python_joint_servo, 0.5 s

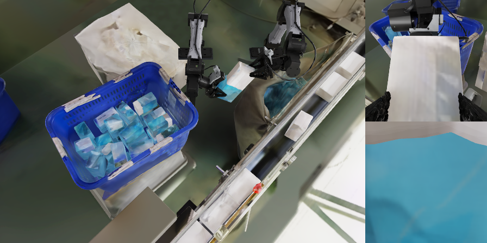R joints -5 109 84 -60 -66 -97, 379 -96 102, 12 90 -41, 98 -5 18, 67. L joints -8 104 105 -66 66 76, 361 12 233, 3 -93 -37, -98 5 -20, 55. Camera 1169 -313 1303, -46 1 -89, 1 100 0
right.servo_j([-0.089, 1.901, 1.469, -1.054, -1.146, -1.687])
right.gripper.move(0.067)
left.servo_j([-0.140, 1.822, 1.828, -1.150, 1.153, 1.325])
left.gripper.move(0.055)

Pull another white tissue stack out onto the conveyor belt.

right.servo_j([-0.111, 1.936, 1.431, -1.023, -1.103, -1.717])
right.gripper.move(0.026)
left.servo_j([-0.104, 1.873, 1.978, -1.347, 1.209, 1.409])
left.gripper.move(0.013)
